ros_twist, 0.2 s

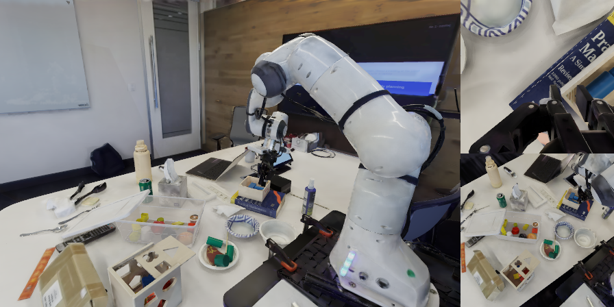R 522 -250 149, -1 31 -95, 93 -35 -12, 24. Camera -98 560 650, 68 -65 -33, -68 -73 3

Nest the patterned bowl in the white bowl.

twist: {linear: {x: -0.038, y: 0.034, z: -0.033}, angular: {x: 0.02, y: -0.32, z: 0.61}}
gripper: {position: 0.024}
